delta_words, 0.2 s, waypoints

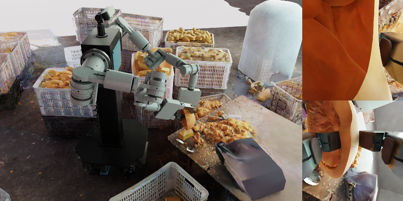R 280 1142 1506, 80 46 39, 52 -85 -7, 15. L 246 1285 1592, -14 99 -8, 99 14 7, 5. Camera 1675, 0 56 83, 100 0 0

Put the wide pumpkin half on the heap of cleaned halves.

R left 4 up 2 near 2 tipnear 1 ccw 1 open 7 L right 4 down 2 away 8 tipaway 1 ccw 1 close 5
